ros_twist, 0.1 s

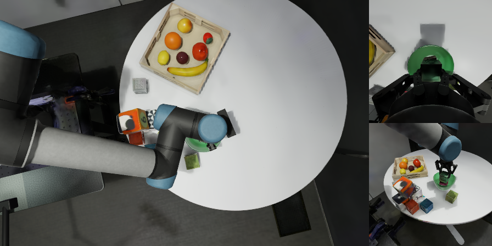R 645 -184 113, 0 0 -100, 17 -99 0, 45. Camera 562 -201 990, 2 8 -100, 97 -22 0

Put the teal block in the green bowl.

twist: {linear: {x: -0.005, y: -0.001, z: 0.007}, angular: {x: 0.01, y: -0.05, z: -0.01}}
gripper: {position: 0.067}
